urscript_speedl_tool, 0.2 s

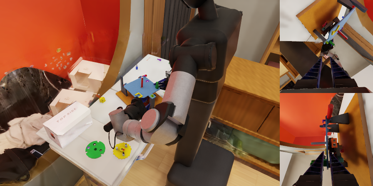R 97 831 965, -99 1 -13, 1 100 0, 20. L 42 774 758, 42 36 83, -46 -70 54, 29. Camera 942, 0 68 73, 100 0 0

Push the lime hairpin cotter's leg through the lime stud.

speedl(in_tool([-0.001, 0.002, -0.007, 0.00, -0.02, 0.00]), a=5) # right
rq_move(203) # right
speedl(in_tool([0.000, 0.000, 0.000, 0.00, 0.00, 0.00]), a=5) # left
rq_move(181) # left
